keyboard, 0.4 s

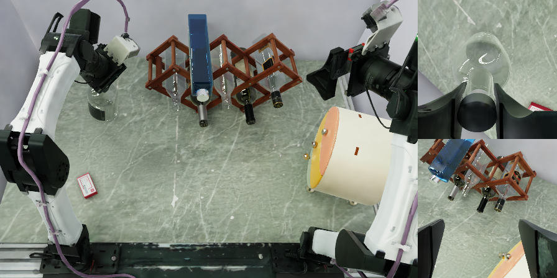R 263 496 469, -46 32 83, 88 1 48, 86. L -272 724 608, 13 87 48, 67 28 -68, 30. Camera 949, 3 86 51, 100 -3 0

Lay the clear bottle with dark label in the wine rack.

L> d23 r21 w3 i6 e4 j7 x30
